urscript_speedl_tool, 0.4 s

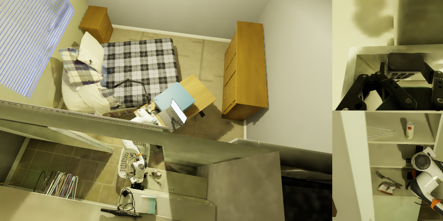R -314 1934 -187, -19 65 -74, 97 1 -24, 68. Camera 2770, 0 93 36, 100 0 0

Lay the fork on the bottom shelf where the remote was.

speedl(in_tool([0.022, 0.039, -0.161, -0.21, 0.07, -0.21]), a=5)
rq_move(57)
